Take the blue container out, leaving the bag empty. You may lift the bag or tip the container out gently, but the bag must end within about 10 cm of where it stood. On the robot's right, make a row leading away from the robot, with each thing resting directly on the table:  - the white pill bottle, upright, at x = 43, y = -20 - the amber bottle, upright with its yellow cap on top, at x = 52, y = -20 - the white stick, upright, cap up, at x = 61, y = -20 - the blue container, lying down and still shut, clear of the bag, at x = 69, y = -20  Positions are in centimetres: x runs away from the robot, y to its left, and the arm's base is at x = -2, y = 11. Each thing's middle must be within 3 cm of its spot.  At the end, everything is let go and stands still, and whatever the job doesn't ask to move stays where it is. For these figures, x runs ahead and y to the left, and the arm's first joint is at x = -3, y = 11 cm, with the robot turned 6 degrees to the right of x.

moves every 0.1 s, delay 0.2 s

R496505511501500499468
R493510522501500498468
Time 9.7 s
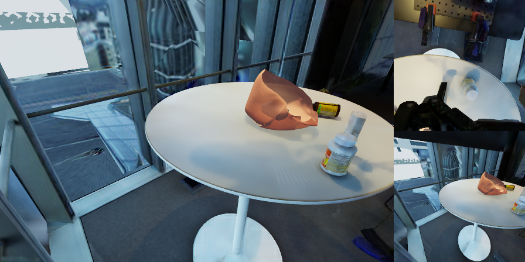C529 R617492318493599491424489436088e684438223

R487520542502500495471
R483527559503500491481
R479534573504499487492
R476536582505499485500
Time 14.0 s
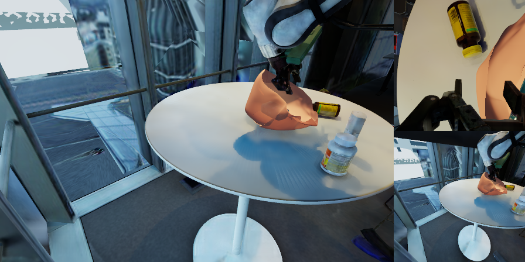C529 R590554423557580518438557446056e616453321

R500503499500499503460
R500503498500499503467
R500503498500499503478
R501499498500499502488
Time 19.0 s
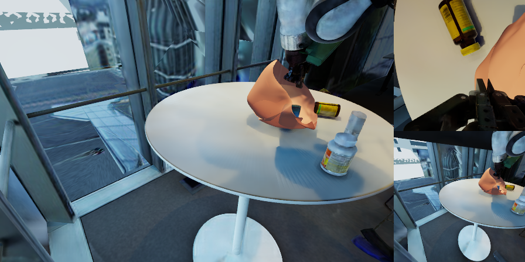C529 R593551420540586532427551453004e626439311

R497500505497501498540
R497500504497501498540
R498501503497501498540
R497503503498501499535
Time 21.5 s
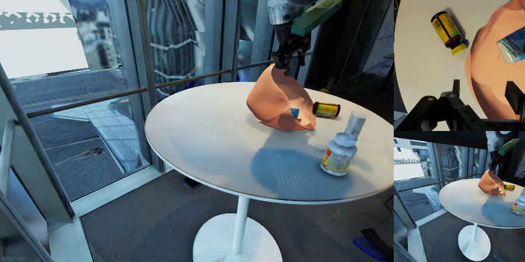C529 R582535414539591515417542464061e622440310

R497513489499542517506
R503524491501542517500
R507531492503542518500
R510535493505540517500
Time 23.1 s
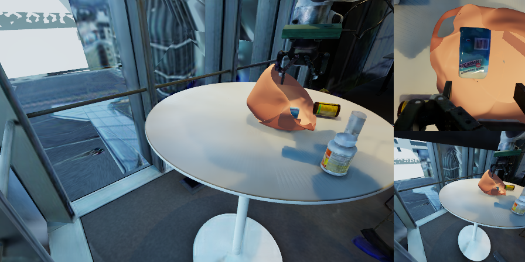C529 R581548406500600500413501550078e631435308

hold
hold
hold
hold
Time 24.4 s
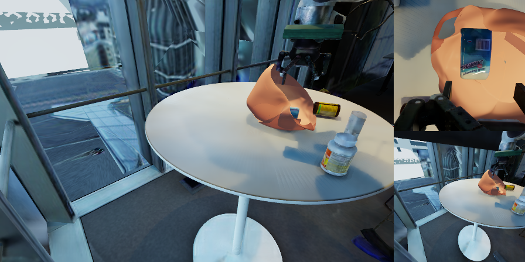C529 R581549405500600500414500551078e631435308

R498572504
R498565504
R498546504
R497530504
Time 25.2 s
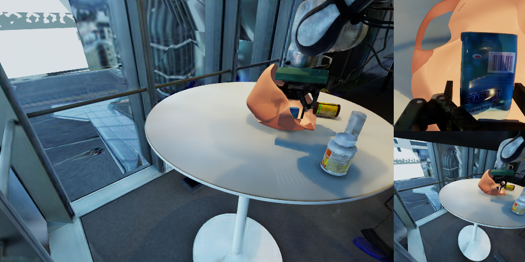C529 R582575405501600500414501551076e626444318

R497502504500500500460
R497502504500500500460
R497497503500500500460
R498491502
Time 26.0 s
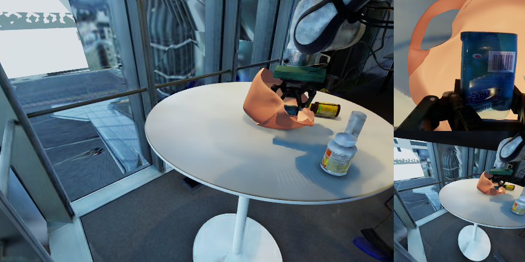C529 R580574408500600501414500551056e625445318

R504471492
R504481492
R505489492
R505494492
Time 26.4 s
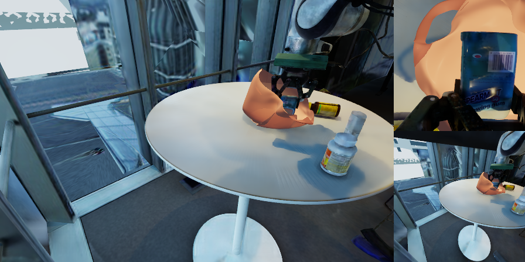C529 R580565409500600501414499551056e627442316

R505495492
R505495492
R504494493
R504495494
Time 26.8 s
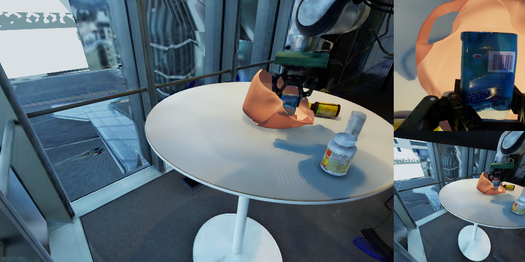C529 R580565408500600501414499551056e627441315

R503496495
R502498497
R501500498
hold
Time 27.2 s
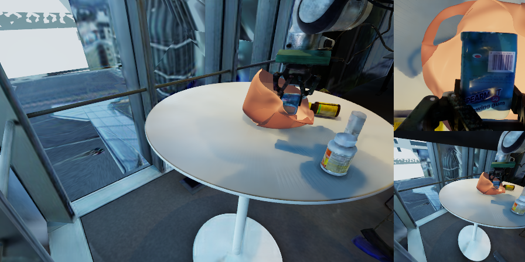C529 R581563407501600500414501551056e627440314

hold
hold
hold
R499501502
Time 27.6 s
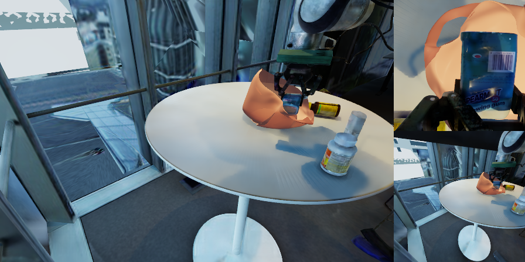C529 R581563406501600500414501551056e628440313

R499501502
R499501502
R499501502
R499501502
R500487503500503500490
R500473504500506500490
R505449511500515501490
R510429516499522501490
R519424531498532501490
R527427543497539502490
R533455556497544502490
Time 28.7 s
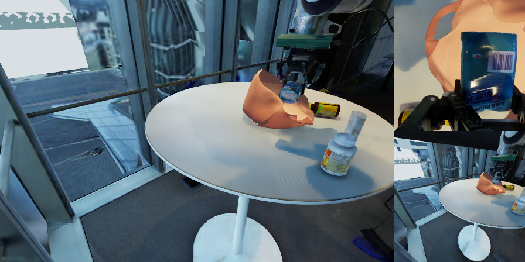C529 R583550410500600500423500564056e629437311

R537482565497546502490
R537519569497547502490
R535545571497548502490
R531568568497547501490
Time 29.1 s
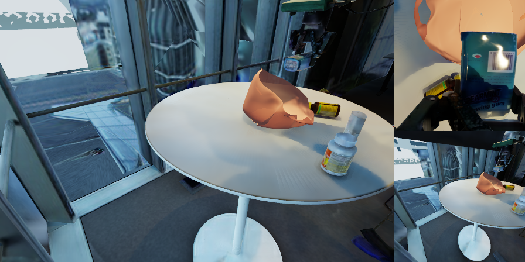C529 R593533424496600500458498591056e632438313

R527579566498546501490
R521584561499541501490
R518584555501537502490
R512572544501530501490
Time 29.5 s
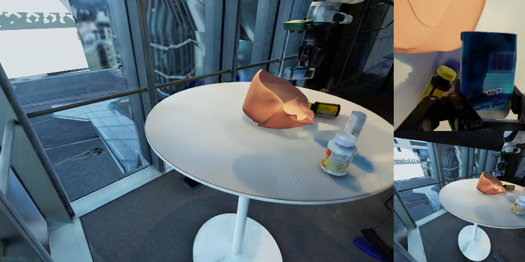C529 R604550440493600499504501600056e631451326

R508559534501524501490
R503541524501515501490
R500528518502508501490
R499516514502504501490
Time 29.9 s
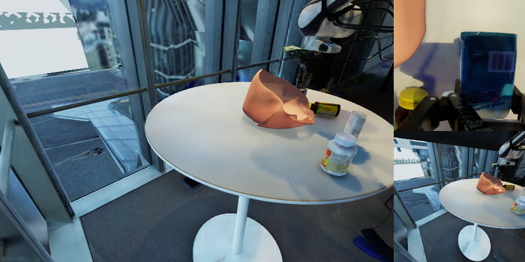C529 R609571449493600501533502594056e630466336

R500510511
R500507509
R501507508
R501508507
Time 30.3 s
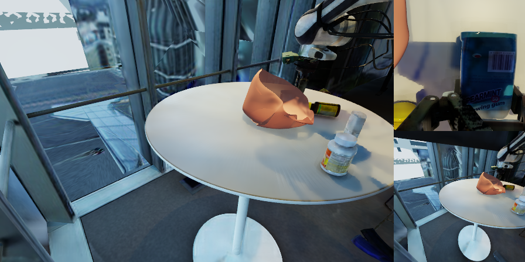C529 R609576451493600502537501593056e629471338

R502508507
R502508507
R502508507
R502508507
R501508506
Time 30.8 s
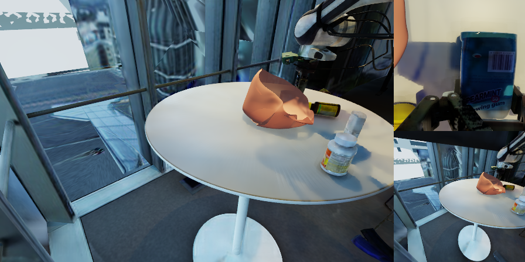C529 R609576451493600502537501593056e629471338

R500506505500501500530
R499503503500500500530
R498500502500500501530
R498499500500500501523
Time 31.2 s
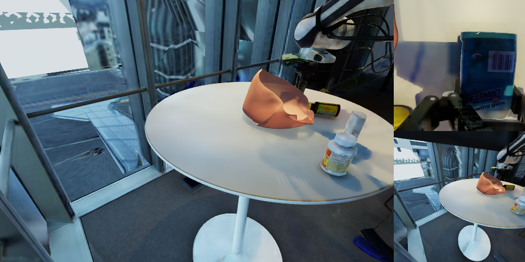C529 R610578453493600503538500592060e630473339

R499500499499500501513
R499501498
R500501498
R500501498
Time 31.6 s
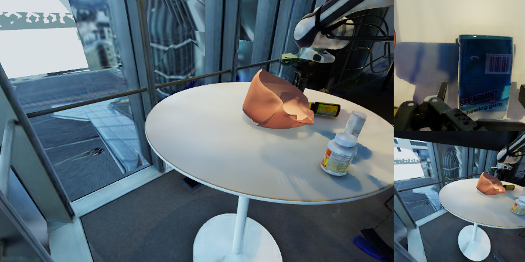C529 R609578454492600504538500592087e630474339

R500500498
R500500498
hold
hold
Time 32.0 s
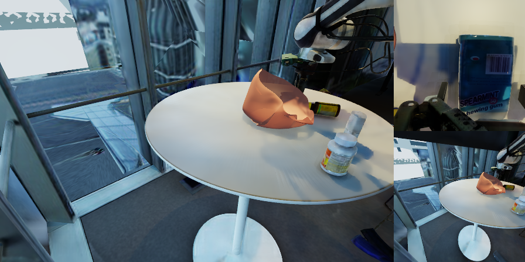C529 R609578454492600503538500592087e630474339

hold
hold
hold
R502488500
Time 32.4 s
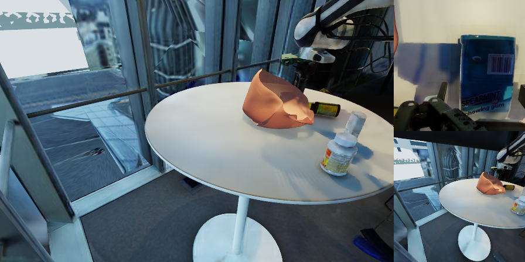C529 R609578453492600503538501592087e630474339

R503477499
R506462489496501496500
R509451479492502493500
R515447456485503487500
R518449439481503483500
R519459430480502482488
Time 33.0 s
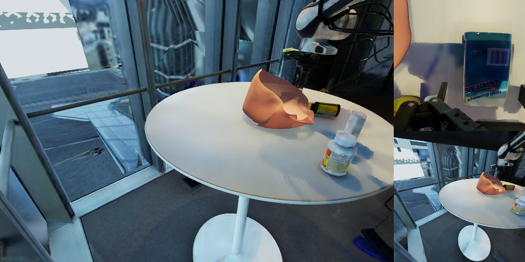C529 R610570450493600497539505592087e630471338

R519469429481502483488
R518479438486501486490
R518486448490501489500
R515491464494500493500
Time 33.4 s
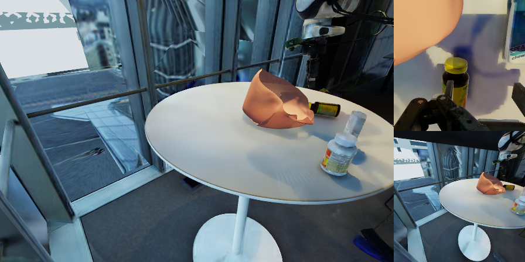C529 R613558433507597477542518589074e628464334

R512493475497500496500
R510494484499500497500
R509495488
R508495490
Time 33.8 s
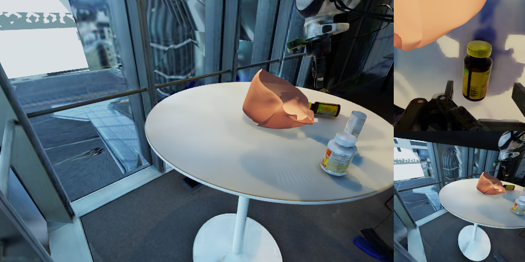C529 R614556425512595470544522587074e627460332

R507495491
R506496492
R504499494
R503502497
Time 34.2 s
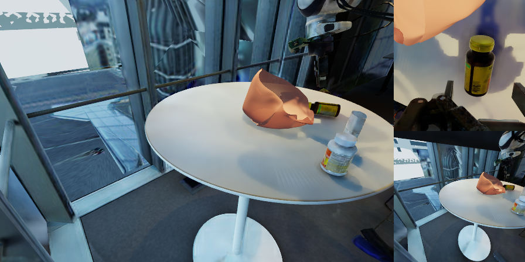C529 R616555423514594469544522587074e627459330

R502504499
R501504501
R500502502
R499501503
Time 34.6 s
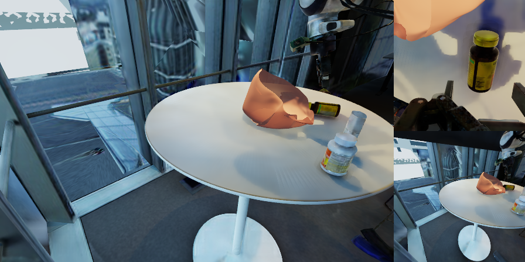C529 R617554421514594470544521587074e627456329

R499500503
R499500503
R499500502
R499500502
R499500502
R499500502
R499500502
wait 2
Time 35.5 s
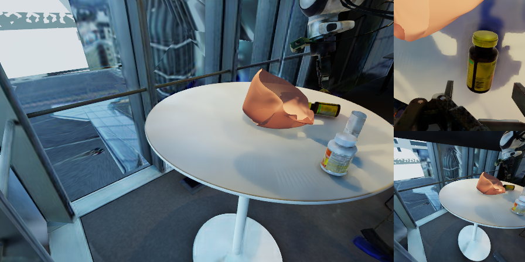C529 R617555422514594470544521587074e627456329

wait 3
R501513499
R502524498
R503541496
R503554494500501501500
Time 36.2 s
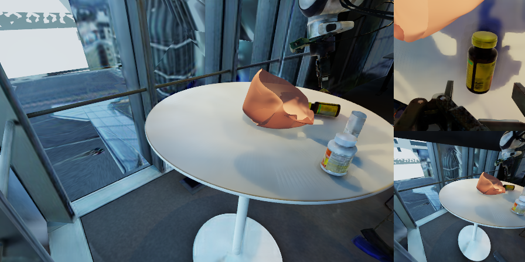C529 R617556422515594470544521587074e626457329

R502553492
R501546491
R498532492500502503500
R497520494500502504500
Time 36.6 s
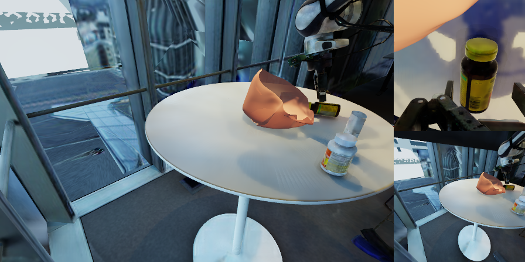C529 R619570421517594470544520587074e625461331

R496509495500502504460
R495503496500502504460
R495501497500501504460
R495501497500501504460
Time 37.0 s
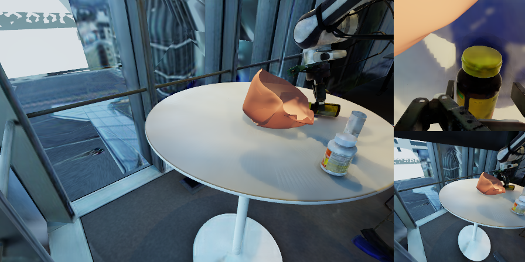C529 R619576420518594469545520587067e624464333

R495501497500501504460
R495501497500501504460
R495495497500501504460
R496490497500501503460
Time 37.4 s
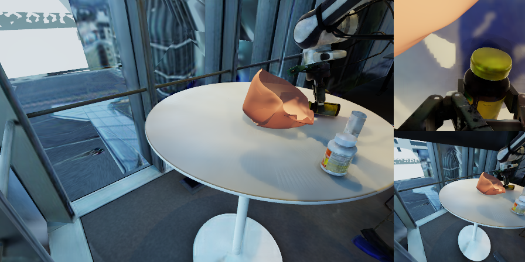C529 R619577420517594469545520587050e624464333

R497478496
R499466496
R500461495
R501460493
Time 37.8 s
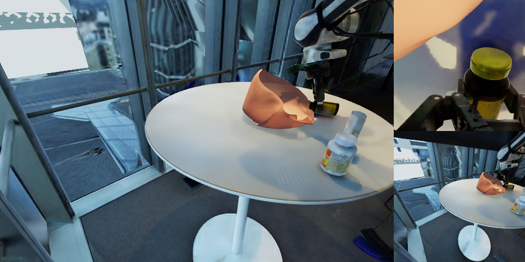C529 R618575421515594470545521587050e625463332

R503470492
R505481491
R506489491
R507494491
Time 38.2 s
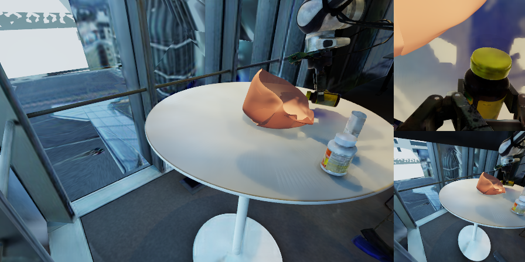C529 R616566421513595471545521587049e626459330

R507494492
R506493493
R506493494
R505493496
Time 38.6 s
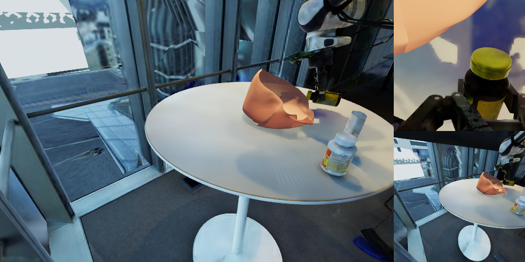C529 R617566420512595470545522586049e626459330

R504495498
R502498499
hold
hold
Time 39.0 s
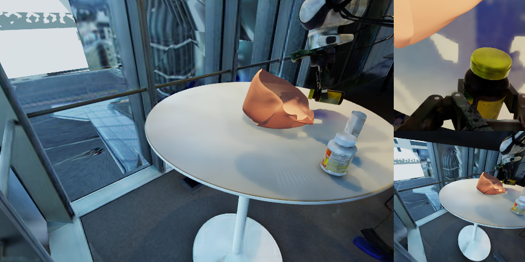C529 R618564419513594469546522586049e626458330

hold
hold
R501501502
R501501502
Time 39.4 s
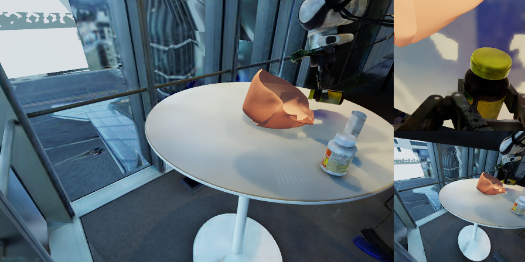C529 R618564419514594469545522586049e626457329

R500501502
R500501502
R499501502
R499501502
R502499502504498505490
R505498503507496510490
R508495502512493520490
R510490498514491528490
R510487494515489536490
R510484490515487540490
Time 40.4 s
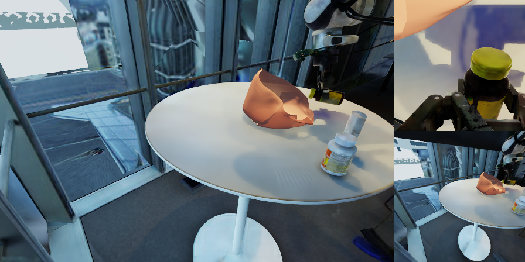C529 R620565422508597477537518591049e629454327

R508484489514486542490
R507484490513485543490
R505486493511485543490
R504488497510485543490
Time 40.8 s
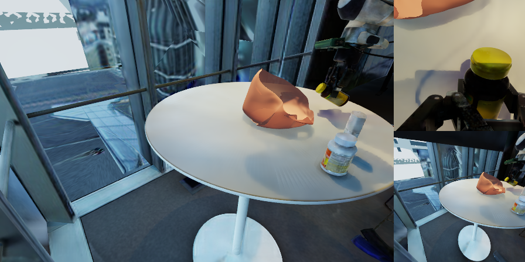C529 R624563422479597488519517597049e639444323

R503489498506484543490
R502491502504484543490
R502495508501483544490
R502500514499483544490
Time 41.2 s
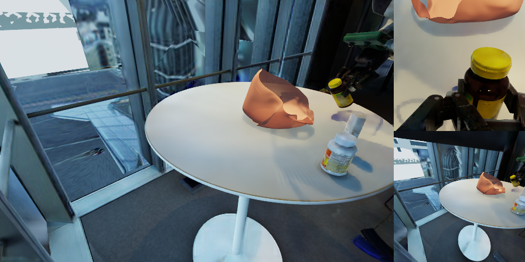C529 R628559417439578488493510599049e655445325

R502506517497483541490
R502511518496484538490
R499513519496488530490
R498514518497491523490
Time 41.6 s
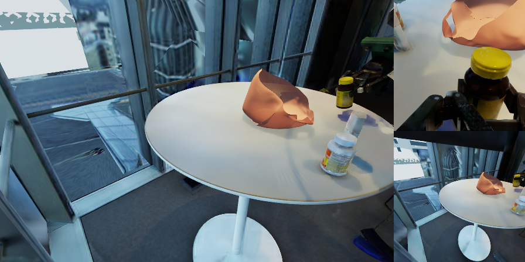C529 R630558415417548473472505596049e667461335

R497513517498495515490
R497511515499498509490
R498505514500500505490
R499500512499501504490
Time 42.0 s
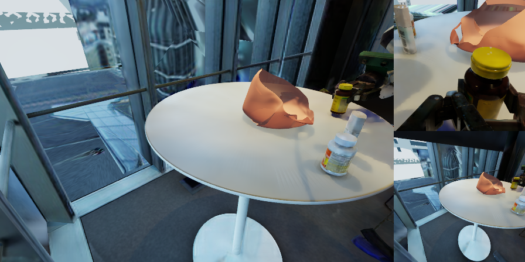C529 R630564417412529463461501592049e674482343

R500497510499501503490
R500498508499502503490
R500499507498502503490
R500499507498502503490
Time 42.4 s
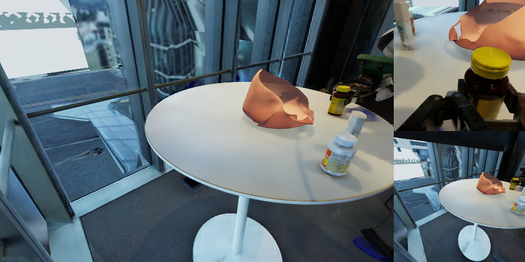C529 R630566418412528462460499592049e674488344

R500499507498502503490
R499500507498502502490
R499500506498503502490
R499501506498503502490
